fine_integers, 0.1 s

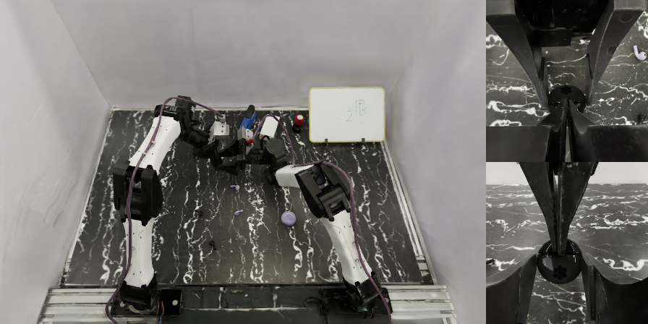R 434 106 111, -1 99 11, 100 1 1, 49. L 433 112 133, -3 -74 -68, -100 2 3, 0. Camera -123 31 975, 53 -1 -84, -1 -100 0
43378,10583,11069,-11178,-11342,-12586,4949,43301,11241,13345,17134,-17289,7270,0

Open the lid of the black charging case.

43525,10392,10972,-11293,-11282,-12570,3827,43838,13549,14621,17711,-17719,7384,0
